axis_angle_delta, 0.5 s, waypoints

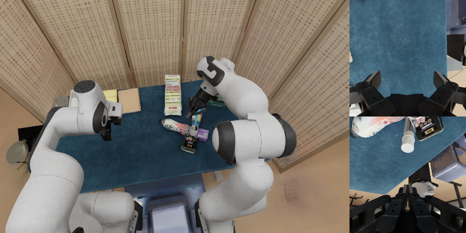R 439 -131 272, -46 55 -69, -78 -62 2, 1. L 339 254 322, 2 0 -100, -100 0 -2, 85. Camera -90 -18 1133, 52 -3 -85, -5 -100 1

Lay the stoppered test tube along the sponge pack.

right position: 0.2 -0.4 -0.3; rotation: 0.49 0.87 -0.05 0.6; gripper: 4.1
